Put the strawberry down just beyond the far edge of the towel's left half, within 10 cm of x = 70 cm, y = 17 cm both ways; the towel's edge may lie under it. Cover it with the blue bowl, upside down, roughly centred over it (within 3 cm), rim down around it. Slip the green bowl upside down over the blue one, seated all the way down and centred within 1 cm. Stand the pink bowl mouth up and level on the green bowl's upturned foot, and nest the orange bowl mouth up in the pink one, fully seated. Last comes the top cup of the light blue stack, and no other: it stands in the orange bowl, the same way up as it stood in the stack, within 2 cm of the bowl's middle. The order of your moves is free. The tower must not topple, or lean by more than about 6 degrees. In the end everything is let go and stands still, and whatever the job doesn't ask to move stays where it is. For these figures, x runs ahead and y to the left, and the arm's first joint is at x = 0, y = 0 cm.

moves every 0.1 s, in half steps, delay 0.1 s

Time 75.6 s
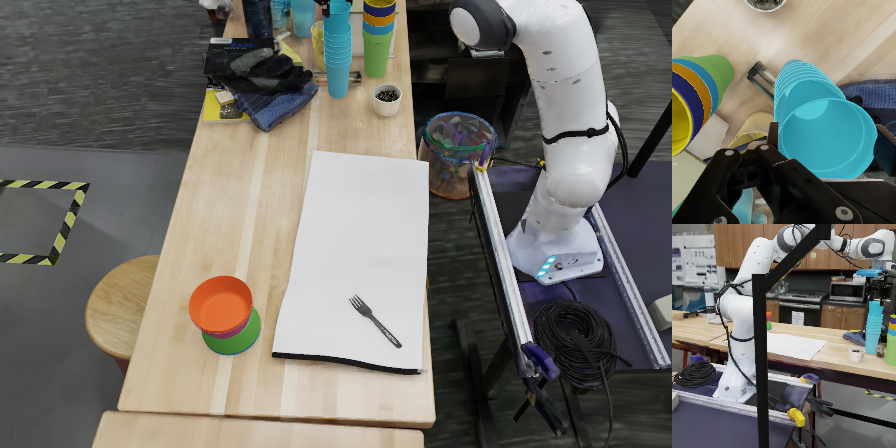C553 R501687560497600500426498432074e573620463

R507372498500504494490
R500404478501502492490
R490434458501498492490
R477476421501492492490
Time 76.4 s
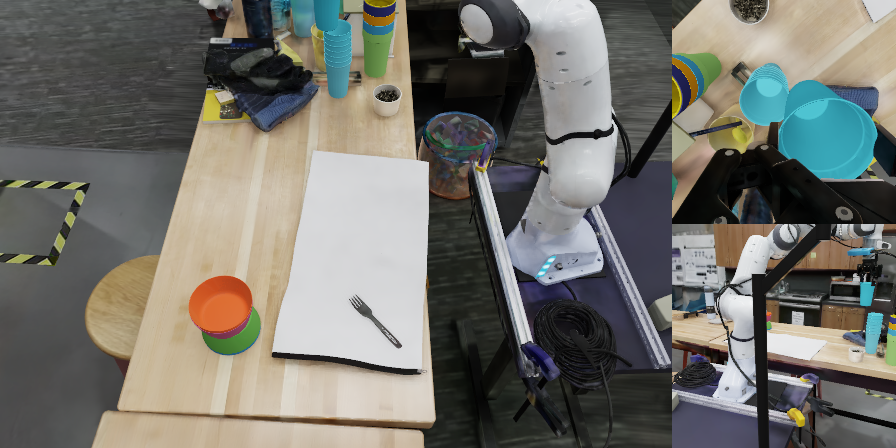C553 R494667544499600500434500425074e576616457

R476534328499480497490
R481536330500480500490
R482536333500480500490
R482538335500480500490
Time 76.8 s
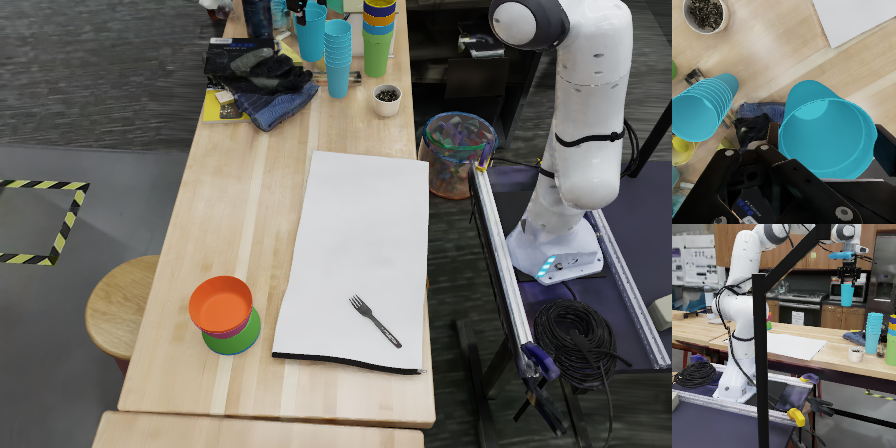C553 R485671515500600500446500416074e583609446

R480538338501478498490
R479538342501478498490
R477538346503480499490
R475536347503480499490
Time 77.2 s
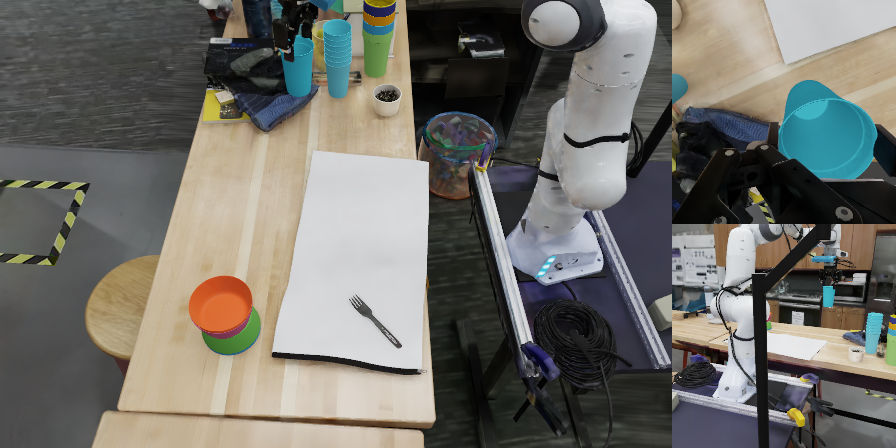C553 R479675492499600499457499410074e588606441

R476536350503480499490
R473536353503480499490
R472536354504480500490
R470536358505480498490
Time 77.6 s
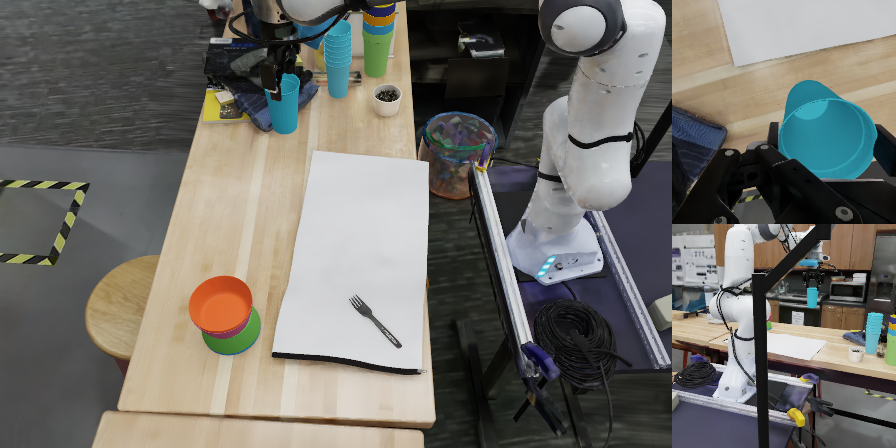C553 R473679467499600498470498405074e589605436

R469536358505480498490
R464536358505482498490
R459540360505482498490
R454542363505482498490
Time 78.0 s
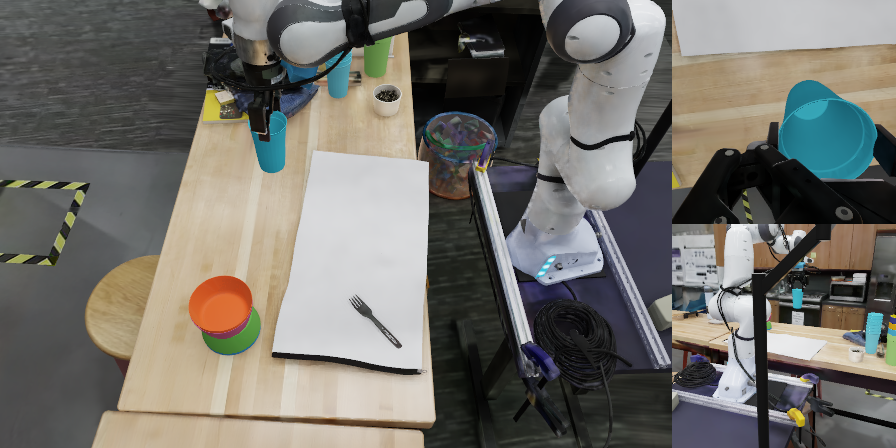C553 R468682442499600498483498401074e588605432

R449542363505480498490
R443540363505480498490
R437538361505480498490
R434538359505482498490
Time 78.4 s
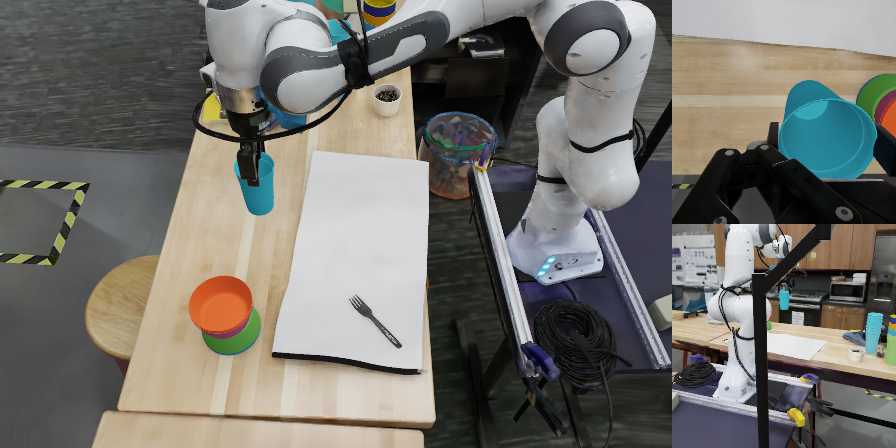C553 R463687418499600498497498400074e583607427

R433538357504482500490
R433538357505482498490
R433538357505480498490
R436536371505482498490e409576453
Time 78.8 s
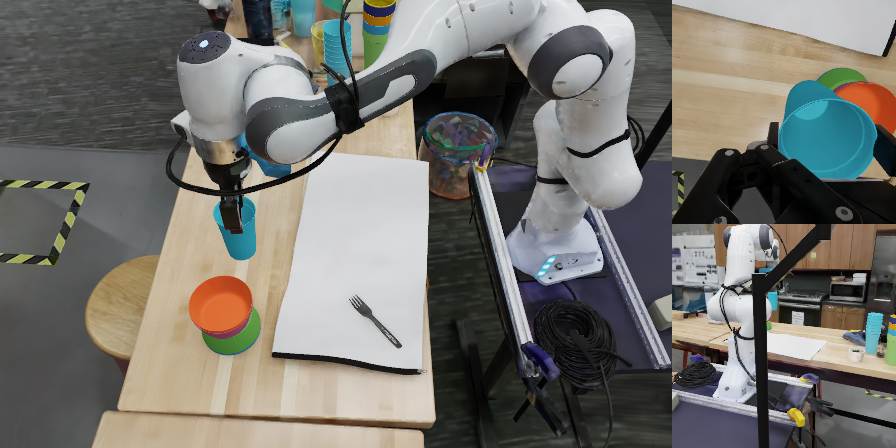C553 R456691394499600498510498401074e574613421

R443534386506486496490e413578454
R453528420506490496490
R460522446506496496490
R472516479508500495490
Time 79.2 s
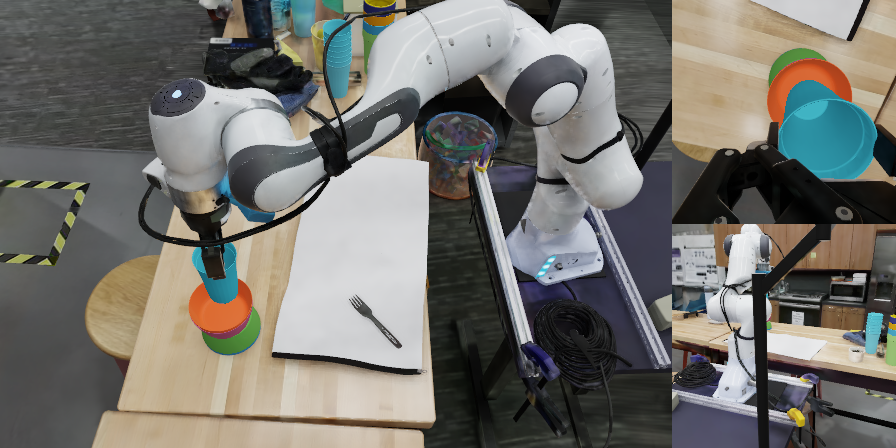C553 R449695374498600497521497402074e565620415

R481512495508502495490
R489510502508504497490
R492510503508504497490
R496510505508504497490
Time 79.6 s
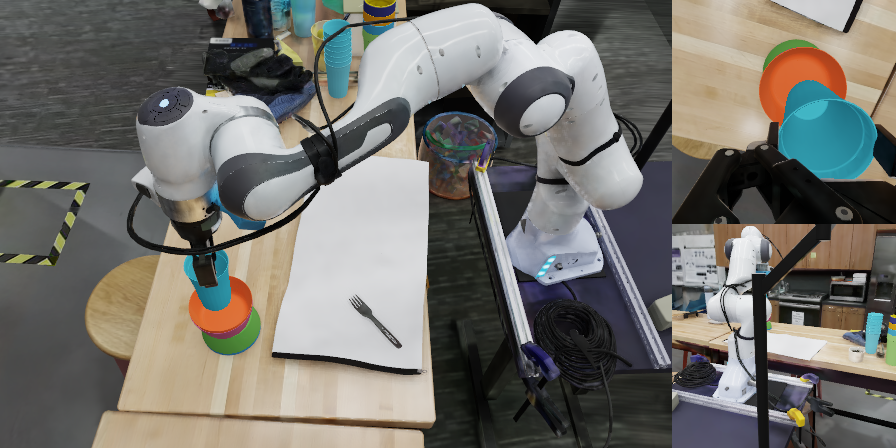C553 R447695373498600497522497402074e562623413

R498512506508504497490
R497512503506504496490
R497510501
R497504501
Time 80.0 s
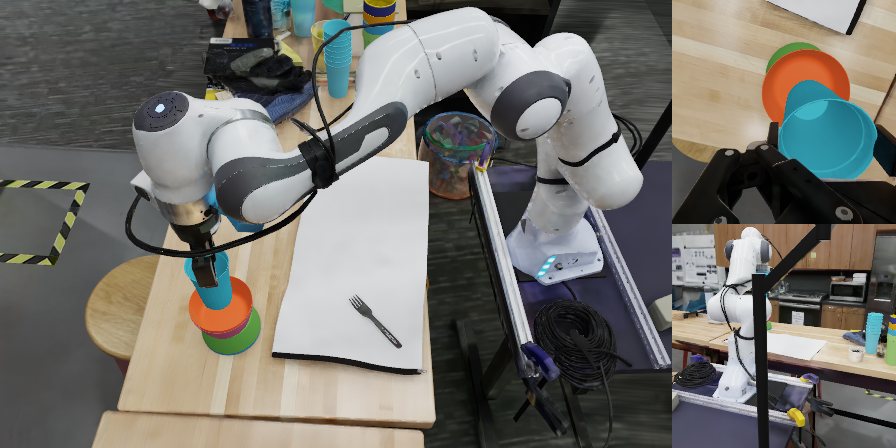C553 R447696373500600500520499402074e561625413

hold
R499496502
R501496503
hold
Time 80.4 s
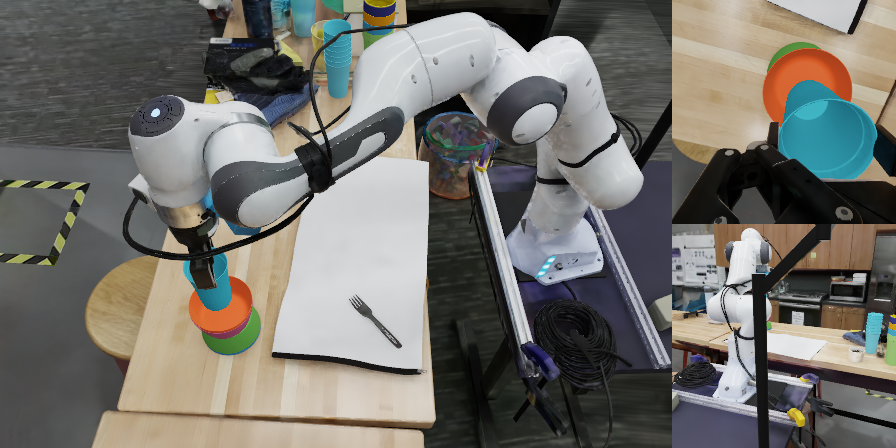C553 R446696373500600500520500402074e560626412

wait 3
R506518500
R508536501
R508558501
R506574500
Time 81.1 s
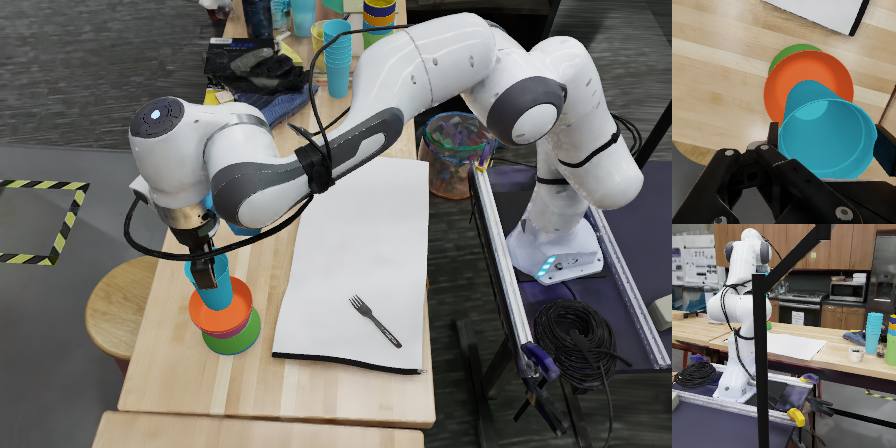C553 R447698374501600501520501402074e560626412

R503570499
R501558498
R500542500
R500530500
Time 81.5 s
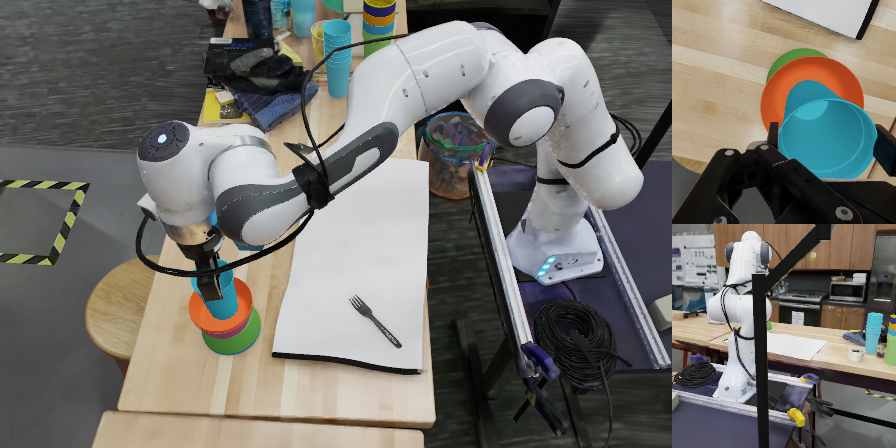C553 R447707374502600501520501402074e559627412

R500520500
R500512500
R500508500
R501506498
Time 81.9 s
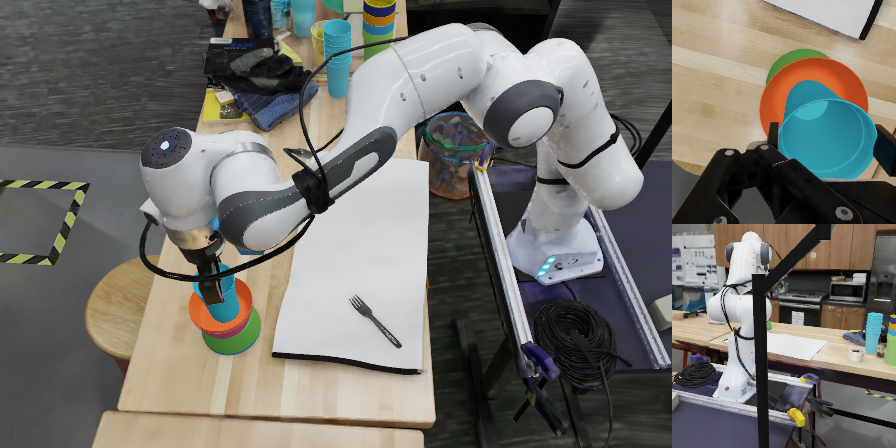C553 R447710374502600501520501402074e559627412

R501506498
R503504499
R504500500
R506496500
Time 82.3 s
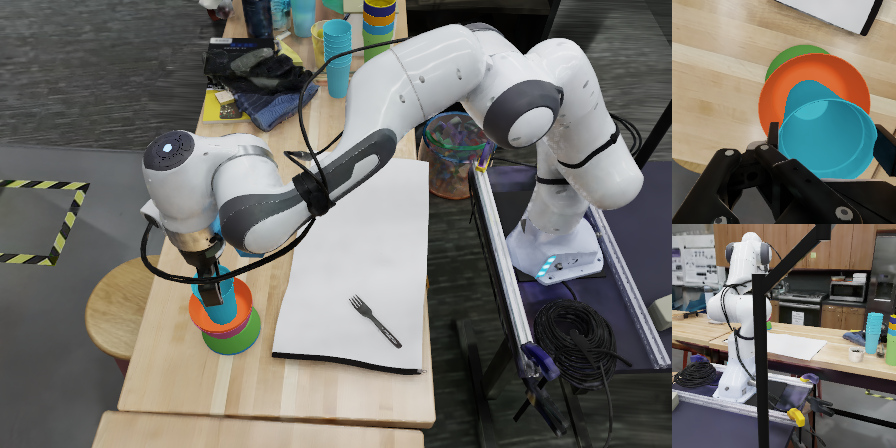C553 R447711374501600501520500402074e559627412

R506496500
R504498500
hold
hold
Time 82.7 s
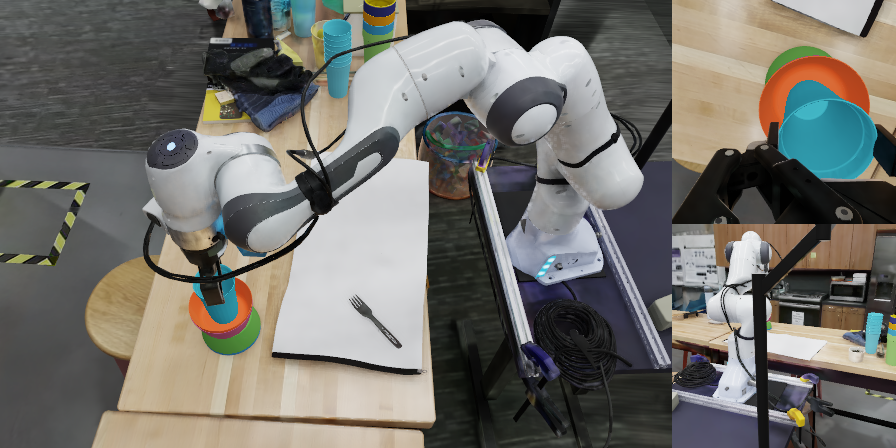C553 R447711374500600500520500402074e560626412

hold
hold
R498500499500500500514
R498500499500500500514
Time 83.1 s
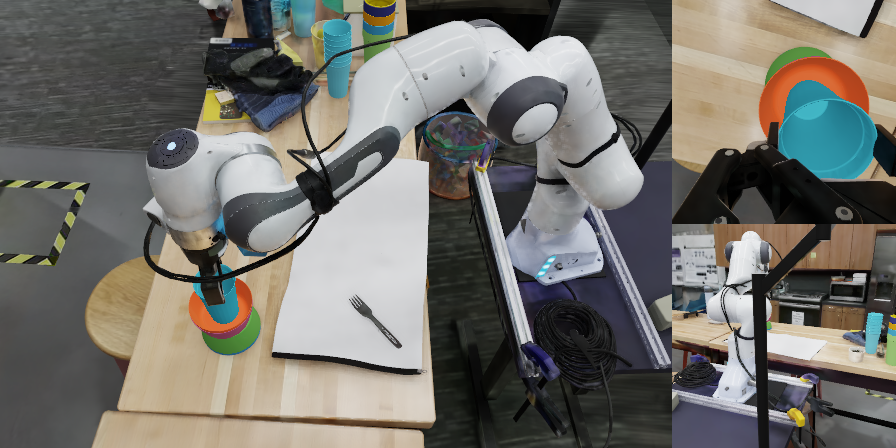C553 R448710374500600500520500402074e560626412

R498498499500500500514
R498498499500500500509
R498480499
R498464499
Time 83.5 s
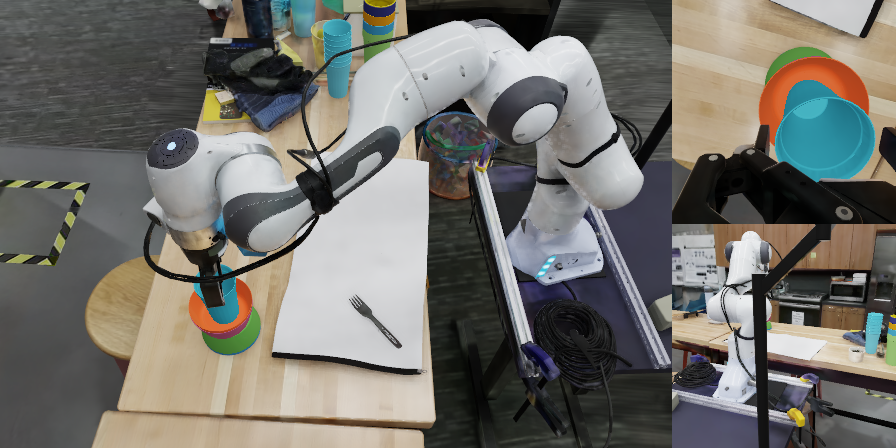C553 R448710374500600500520500402088e560626412

R507434503
R515410506
R540404513
R559404520
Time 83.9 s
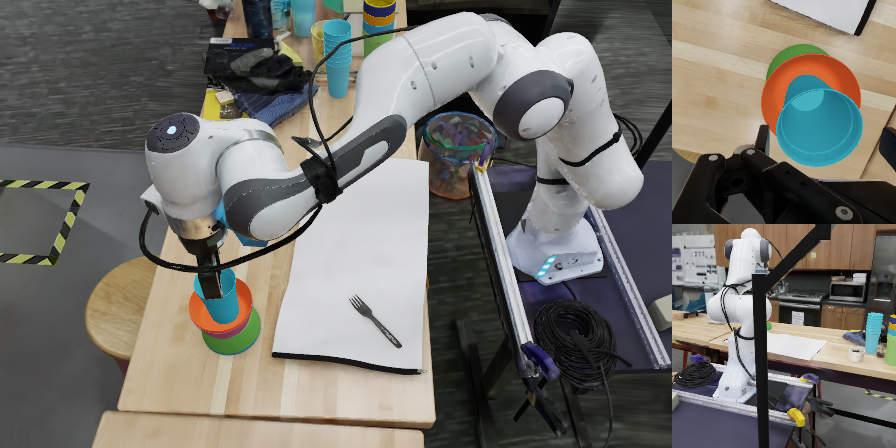C553 R448702374498600500520500402088e563623413

R565424520
R567444521
R551472517
R536492512
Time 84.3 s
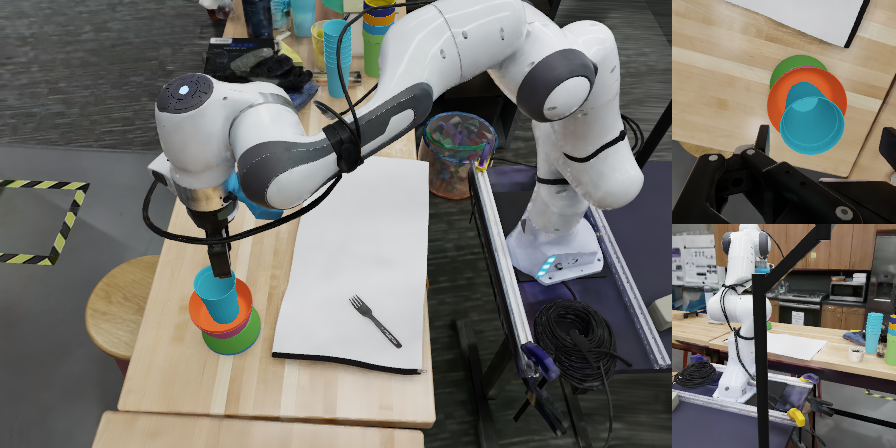C553 R454689376498600500520500402088e569617415

R524504509
R517508506
R511506504
R509502504
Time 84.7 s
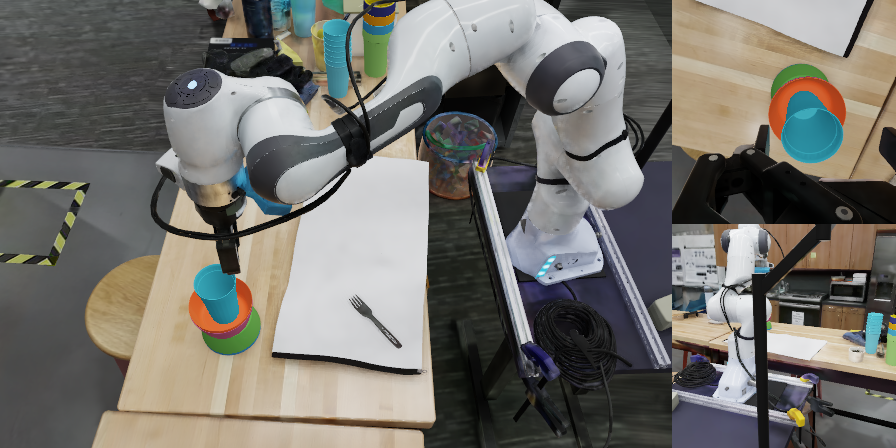C553 R457689377499600500520500402088e571615416

R506498502
R504496501
R502496501
hold
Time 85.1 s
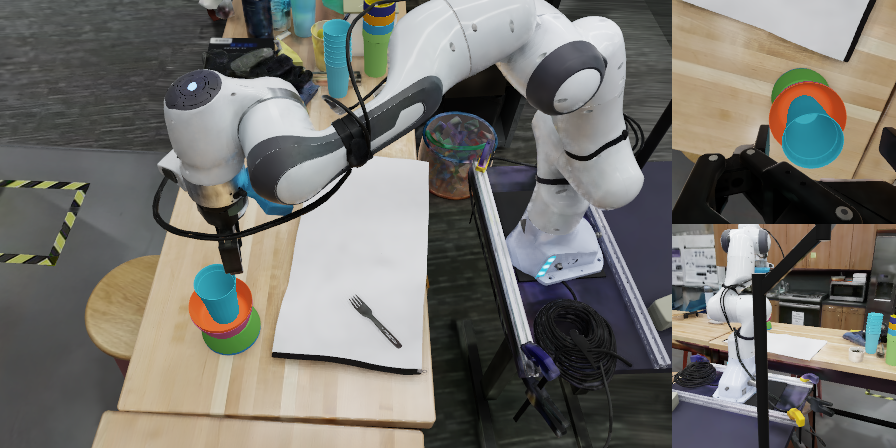C553 R458689377500600500520500402088e572615416

hold
hold
hold
hold
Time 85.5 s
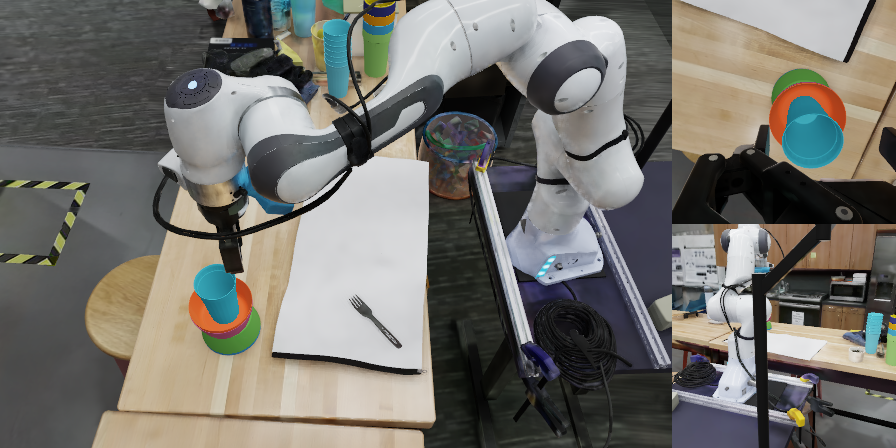C553 R458689377500600500520500402088e572615416

hold
hold
hold
hold
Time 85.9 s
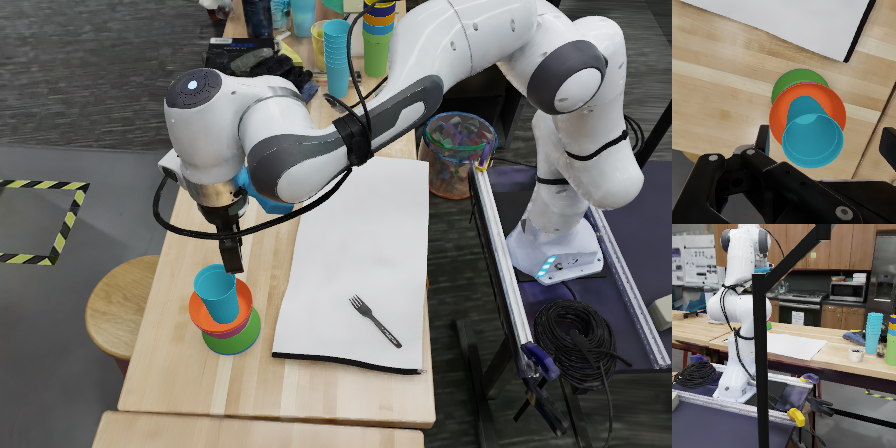C553 R458689377500600500520500402088e572615416

hold
hold
hold
hold
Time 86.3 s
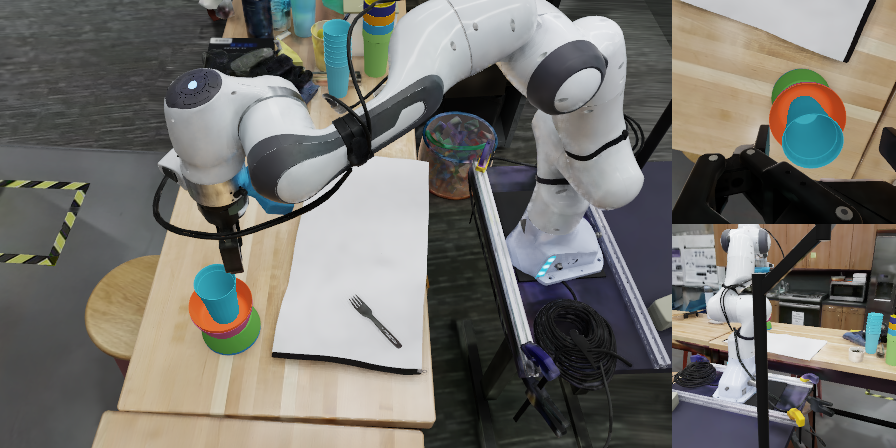C553 R458689377500600500520500402088e572615416

done
